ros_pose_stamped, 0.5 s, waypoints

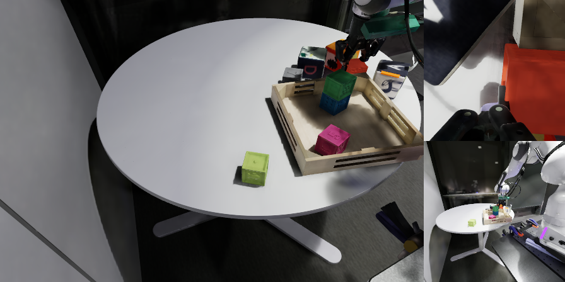R 670 -134 48, 1 0 -100, 28 96 0, 49. Camera 142 548 547, 65 -24 -72, -42 -90 -8
pose: {position: {x: 0.6702, y: -0.1343, z: 0.0478}, orientation: {x: 0.143, y: 0.990, z: -0.001, w: 0.003}}
gripper: {position: 0.0486}

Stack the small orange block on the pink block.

pose: {position: {x: 0.6444, y: -0.1026, z: 0.1750}, orientation: {x: 0.087, y: 0.996, z: 0.001, w: 0.001}}
gripper: {position: 0.0083}
